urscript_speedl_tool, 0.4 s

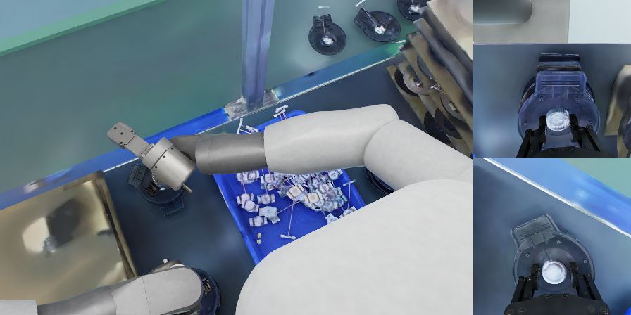R -177 865 277, -25 95 19, 59 0 80, 41. L -88 840 24, 1 100 0, -88 1 -47, 31. Camera 895, 0 93 36, 100 0 0

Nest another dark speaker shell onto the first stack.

speedl(in_tool([-0.001, -0.001, 0.001, 0.01, 0.00, -0.01]), a=5) # right
rq_move(204) # right
speedl(in_tool([0.000, 0.000, 0.000, 0.00, 0.00, 0.00]), a=5) # left
rq_move(93) # left
